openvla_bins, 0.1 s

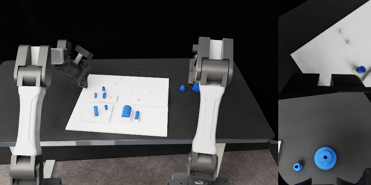R 257 -27 1259, 10 18 98, 99 8 -12, 51. L -240 -27 1318, 52 28 80, 67 45 -59, 0. Camera 776, 0 -81 -59

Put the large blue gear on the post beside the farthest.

128 129 128 128 128 128 179 128 128 128 128 128 128 0
